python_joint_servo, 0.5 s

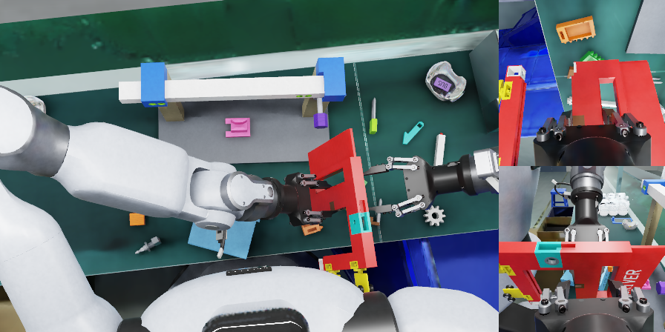R joints -17 -16 -44 118 56 21 -66, 224 -219 244, 0 87 -49, 100 0 1, 59. L joints 131 72 -80 -129 84 -6 13, 222 -170 190, -1 -70 -71, 100 0 -1, 44. Camera 120 -3 1273, 17 -2 -99, -11 -99 0
right.servo_j([-0.297, -0.280, -0.773, 2.054, 0.978, 0.367, -1.145])
right.gripper.move(0.059)
left.servo_j([2.290, 1.261, -1.405, -2.258, 1.461, -0.107, 0.222])
left.gripper.move(0.044)

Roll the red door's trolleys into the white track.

right.servo_j([-0.310, -0.261, -0.788, 2.080, 0.953, 0.355, -1.094])
right.gripper.move(0.060)
left.gripper.move(0.000)
